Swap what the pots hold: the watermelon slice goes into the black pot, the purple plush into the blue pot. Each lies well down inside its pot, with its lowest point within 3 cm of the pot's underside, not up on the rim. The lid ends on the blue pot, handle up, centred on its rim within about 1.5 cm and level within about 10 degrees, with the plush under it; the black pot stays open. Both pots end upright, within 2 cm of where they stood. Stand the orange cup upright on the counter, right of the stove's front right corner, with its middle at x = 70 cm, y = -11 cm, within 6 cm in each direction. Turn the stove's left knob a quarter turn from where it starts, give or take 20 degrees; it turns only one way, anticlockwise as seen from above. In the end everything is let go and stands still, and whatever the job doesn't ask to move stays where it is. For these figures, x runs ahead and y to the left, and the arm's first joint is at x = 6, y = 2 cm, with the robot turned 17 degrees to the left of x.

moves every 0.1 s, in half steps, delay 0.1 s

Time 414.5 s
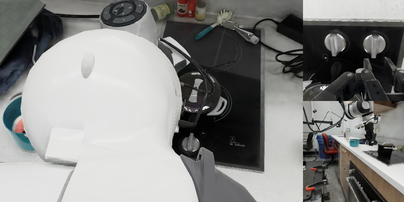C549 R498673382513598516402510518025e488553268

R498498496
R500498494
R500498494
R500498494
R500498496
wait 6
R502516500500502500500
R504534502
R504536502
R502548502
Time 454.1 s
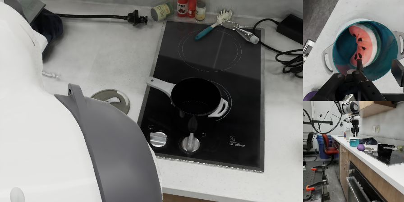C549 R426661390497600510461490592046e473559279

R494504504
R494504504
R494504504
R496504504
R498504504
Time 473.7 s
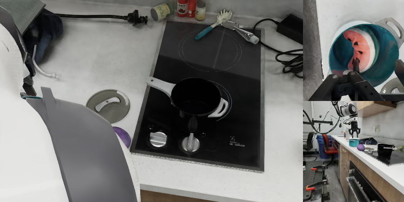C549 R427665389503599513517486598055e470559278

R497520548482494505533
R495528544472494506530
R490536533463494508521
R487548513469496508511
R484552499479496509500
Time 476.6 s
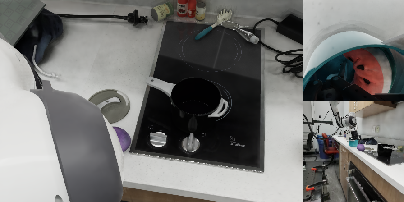C549 R427688395503597523514476596087e466565286

R505494492
R505486492
R505478492
R503468486500502498493
R503458480502502498493
R504452476506502498495
R504454474510500497500
R502454476516500497494
R499452478518500497494
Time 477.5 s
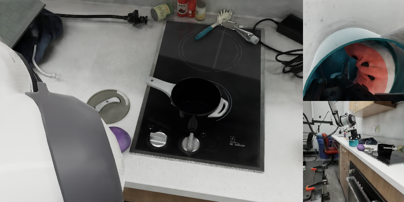C549 R427683393505596528514472595079e466563283

R497458486516500497500
R498464496514500499500
R498470504510500501500
R500476506506500500500
R500478504
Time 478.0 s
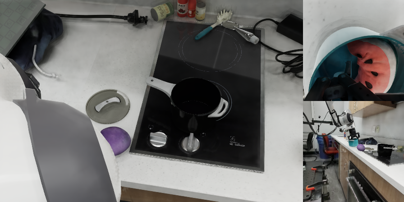C549 R427680393506594535514465593074e466560279

R498478504
R496478502
R496478502
R496480502
R498486500
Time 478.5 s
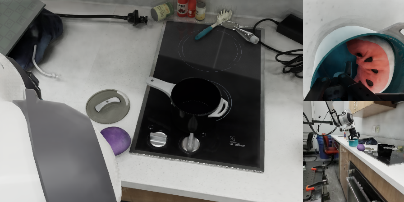C549 R427678393506593536514464592074e466560279

R500494500
hold
R502502496
R502504496
R502504496
R502504496
R502502498
hold
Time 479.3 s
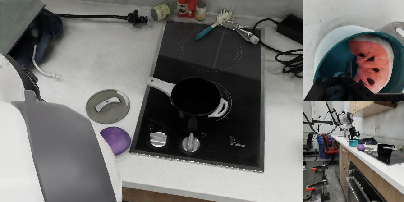C549 R427677393506593536514463592074e467560278

hold
hold
hold
R502498500500500500493
R504496502498500500493
R505494508488500503489
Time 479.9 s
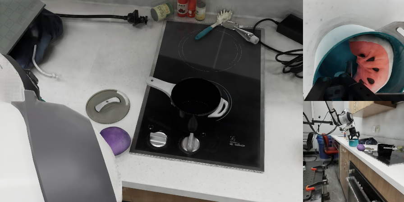C549 R427677393506593536514464592068e467560278

R507498514474500504494
R507498516463498508495
R509504521457496509500
R504508524453496511494
R496508526453494513494
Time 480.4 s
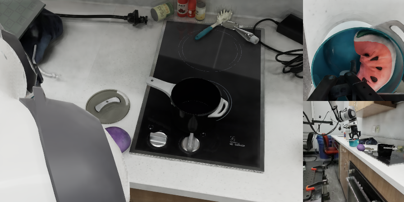C549 R431674391506599516517483597060e468561281

R488508527453494515500
R484510529453494515500
R484512525455496515500
R480512523457496517500
R478510523469496516500
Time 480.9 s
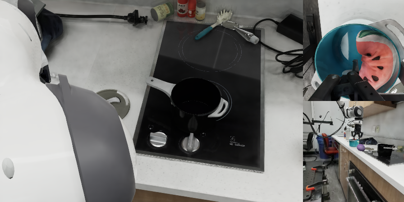C549 R433673390503599487518512598056e468568290

R478510527483496515500
R478508525491496513500
R481506521495496514500
R481506517495496514500
R483506515497496512500
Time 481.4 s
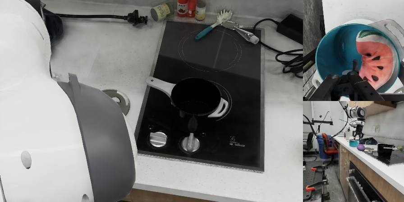C549 R431674391501598480517519597056e468573296

R489506515497496510500
R493504512500498506500
R496504506
R496504502
R498502498
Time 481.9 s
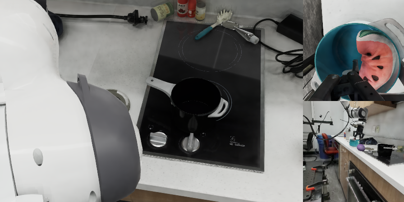C549 R430674394497598479515521597056e469575298

R498502496
hold
hold
hold
hold
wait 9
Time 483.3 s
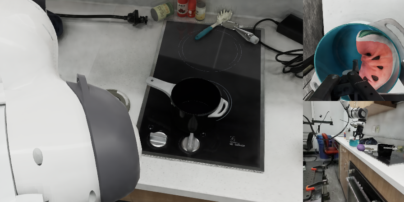C549 R430675393497598479514521597056e468577299

hold
R501494510484500501500
R499490518470500504500
R497480518468500506500
R492474526478500507500
R493466518492500505500
R494454506504500504500
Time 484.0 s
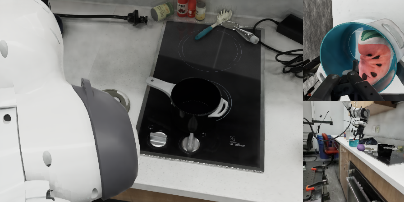C549 R429673393497594467515533593056e468581302

R494454496514500501500
R495458490524498500500
R495466484530500496500
R500472476532500494500
R506478468531500492500
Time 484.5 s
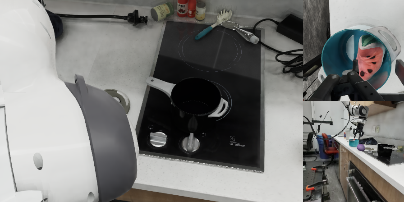C549 R426668394496598480514520597056e468574296

R510480467529500492500
R514484467527500492500
R514484471527502492500
R514486477520502493500
R511488483531502492500
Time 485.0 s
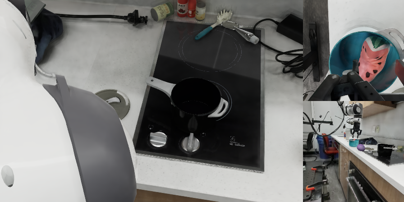C549 R425667389498600496514504599056e469564285

R509492489541502491500
R509492491533500492500
R507490486520500493500
R509486493510500497500
R512484505506502496500
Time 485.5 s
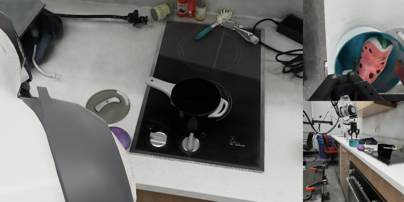C549 R425667386501599511514489598056e469559277

R509484509506502498500
R507486512
R503490508
R502494504
R500496502
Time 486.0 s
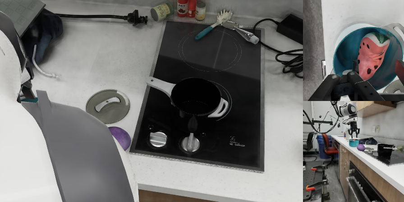C549 R427666387502599514515486598056e470558276

hold
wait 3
R502510504498514500500
R502520506498528500500
R503530508498538498500
R501540510498542498500
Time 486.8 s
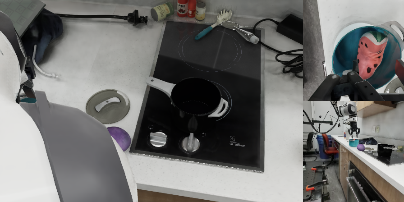C549 R427666388503599514525485596056e469558276

R503552508498530500500
R504560506498518500500
R503562508498508500500
R501562510
R497556510
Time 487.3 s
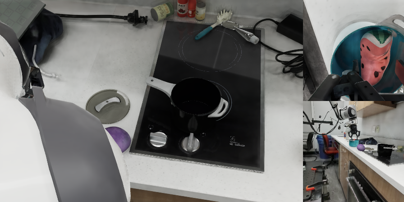C549 R429675387506599513537486592056e468560279

R495550510
R495538508
R495532508
R495530508
R496530506
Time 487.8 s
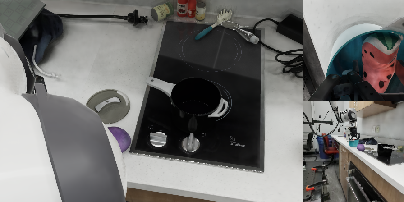C549 R429680388506599513538486592056e467562281

R496532504
R498534502
R498534502
R498534500
R498534500
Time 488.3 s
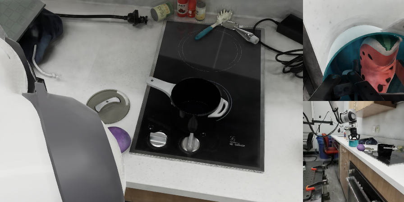C549 R428682388506599513537485592056e467562282

R498534500
R498534500
R498534500
R498534500
R498534500
R498534500
R498534500
R498534500498500500469
R498534500498500500469
R498532500498500500472
R498526500498502500481
R498526496496502500483
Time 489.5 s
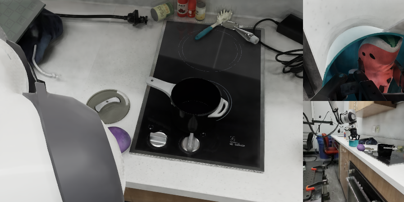C549 R429683388506599514538485591042e467562282

R498526496496500500483
R498524494496500500483
R498524494
R498524494
R498524494
R498524494
R499510488
R497494482
R497476478
R496456476
R498422476
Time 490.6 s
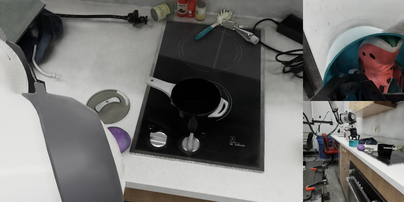C549 R428682388506599515538484591042e467561281

R497392478
R499368482
R497356484
R493372490494500504490
R490392493494498504490
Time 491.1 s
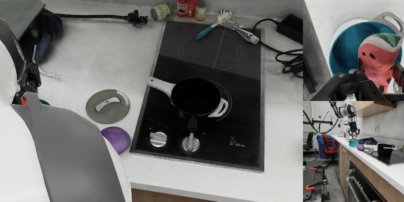C549 R429662387507598516539483590042e469557274

R490432495492496503490
R490462495492496503490
R488482493492496503490
R488488493492494501490
R488488493492494501490
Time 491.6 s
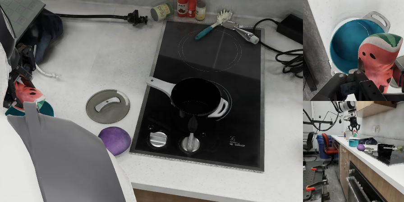C549 R429655387507598516540483590042e470555271

R488488493492494503490
R490488497494496504490
R496492502
R500496504
R502502504
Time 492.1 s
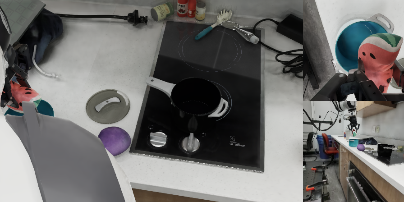C549 R427653385506599513538486592042e470555271

R502504504
R500506504
R500504502
hold
hold
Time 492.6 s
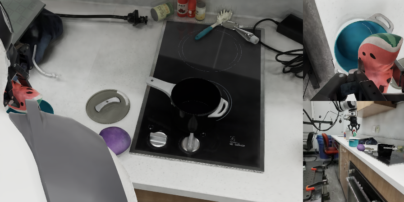C549 R428654386505599512538487592042e470556271

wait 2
R522492503500498500490
R546486507498494500490
R574486509498492500490
R592486508496490500490
R602488505496488500490
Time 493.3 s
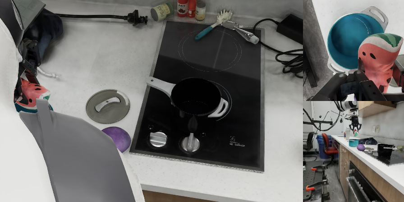C549 R433653388505599512535487593042e471556272

R602488501496486500490
R602490499496486500490
R601492495496486500490
R575494489496490500490
R575496489496490500490
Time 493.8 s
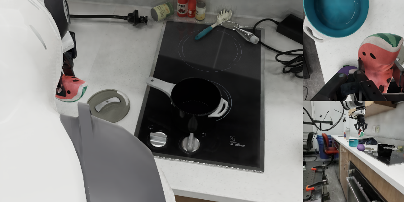C549 R454652392504599510527490596042e476555272

R577496489496488500490
R589494492496486500490
R573494491496490500490
R577494493496490500490
R578492495496488502490
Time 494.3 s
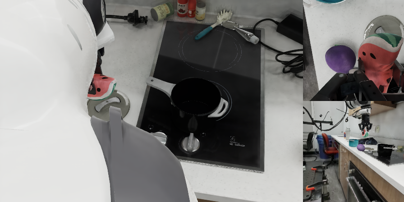C549 R468653393503600508521492598042e479555273

R588492498496486502490
R572492499496490500490
R576494501496490500490
R576498505496490500490
R586500510496488500490
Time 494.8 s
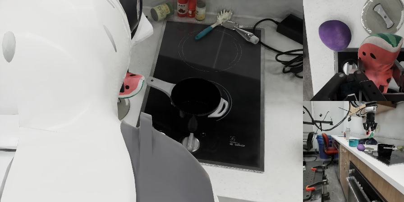C549 R482651394502600506513494599042e482555273

R572502509496490500490
R575502511494490500490
R577502511494488500490
R587502514494488500490
R571502511496490500490
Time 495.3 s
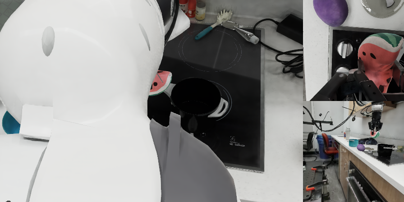C549 R495651395501600504507496600042e485557276

R573502511496490500490
R569502511494490500490
R567500510494490500490
R563500512496492500490
R552500509496494500490
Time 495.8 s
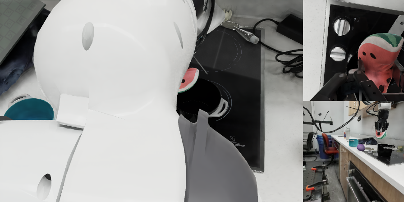C549 R510652397500600502500498600042e488559280

R542502509496494500490
R534500506
R530500506
R528500504498496500490
R526500502
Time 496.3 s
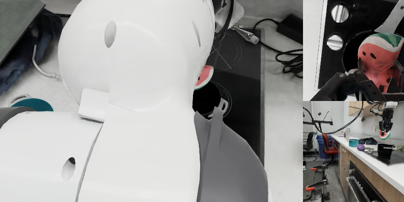C549 R516652398500600501497499600042e490561282

R526500502
R526500502496498498490
R522500501
R516500501
R512500499
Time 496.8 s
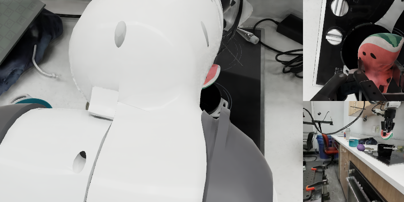C549 R519652399500600501496499600042e491562283

R508500499
R508500497
R508500497
R504500498
hold
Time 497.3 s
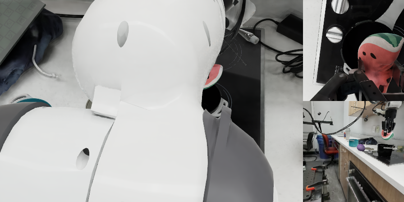C549 R520652399500600500496500600042e492562284

hold
hold
hold
hold
R504522500
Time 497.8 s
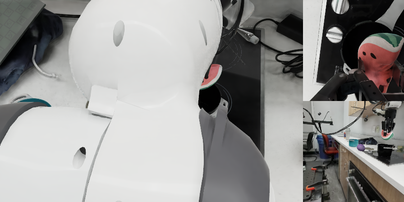C549 R520652399500600500496500600042e491563285

R506542502
R504558502
R504566504
R504566504
R502564502
R500560500
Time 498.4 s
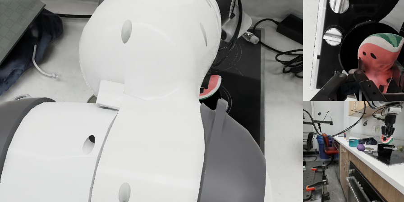C549 R520663399500600497496503600042e492565288

R500558498506500500490
R500556498506500500490
R498552498506500500490
R498542498506500500490
R498534498506500500490
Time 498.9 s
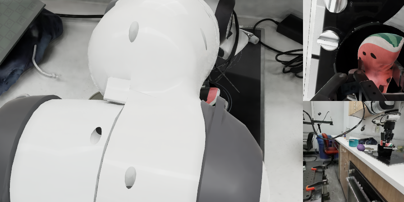C549 R521672399501600497496503600042e492567290

R496528498506500500490
R496526500506500502490
R496524500506500502490
R496520500506500502490
R494520498506500502490
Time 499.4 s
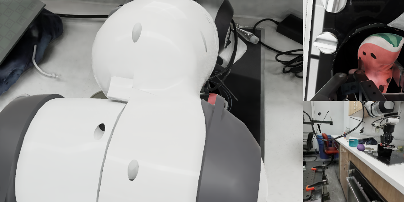C549 R521676399501600497496503600042e492568291

R494520494506500502490
R494518494506500502490
R494514496506500502490
R494510498506500502490
R494506498506500502490
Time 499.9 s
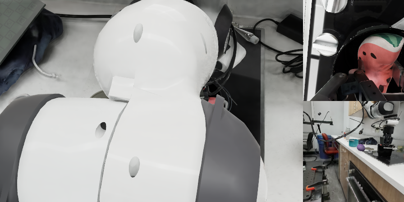C549 R521679398501600497496503600042e492569292

R494504498508500503490
R494504500508500503490
R494504496
R494498494
R494494494
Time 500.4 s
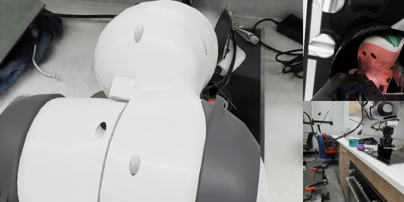C549 R521680399501600499496501600042e492569292

R496490494
R496492496
R498496498
hold
hold
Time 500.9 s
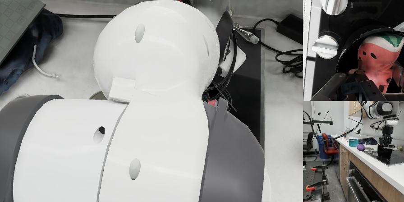C549 R520679398500600500496500600042e493567290

R500504502
R502502502
R502502504
R502502504
R502502504
R502502504
R502502504
R502502504
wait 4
R502502504498500500514
R502502504498500500512
R502500502500500500512
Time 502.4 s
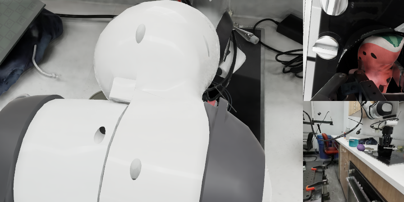C549 R520679398500600500496500600049e493567290

hold
hold
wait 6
R498484496
R498468494
R498446494
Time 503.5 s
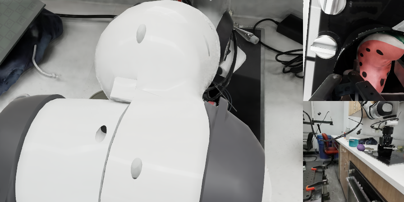C549 R520679399500600501496499600054e493567290

R497428490
R487418485498498500500
R479416479498496500500
R452434467496490498530
R429454457496486498530
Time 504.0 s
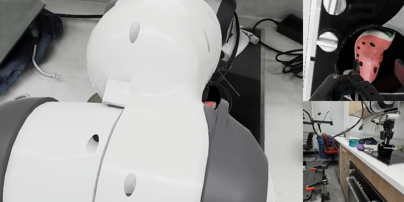C549 R519666399499600501494499600056e491564286

R413470448496482498527
R406486440496482496518
R408492432498480496509
R410494430498480494500
R436494442500486494500
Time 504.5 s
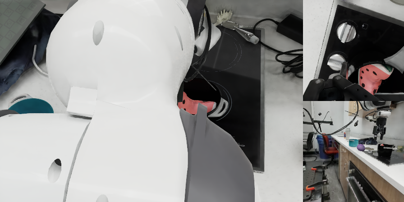C549 R501663393498600499483501599084e488560280

R437496446502486494500
R435496448502484494500
R425498445504482494500
R439498452504486494500
R439498452504486494500
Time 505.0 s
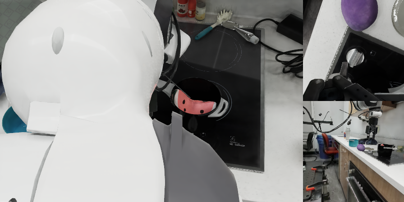C549 R487663386498600498473501596084e484556275

R445500452504486494500
R447500454504486494500
R451500459504488494500
R462500463504490494500
R472502468504492494500
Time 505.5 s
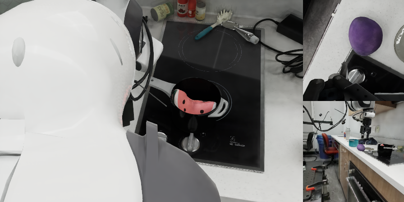C549 R476663381498600498466501594084e482554270

R480506473504494494500
R484508475504496494500
R485508477504496496500
R487506479504496496500
R487504479504496496500
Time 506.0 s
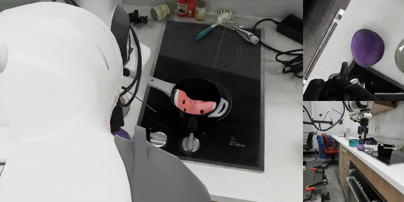C549 R472665379498600498463501593084e481553269

R485504481504496496500
R489502481504496496500
R493502484504498494500
R499500486504498494500
R501498488504500494500
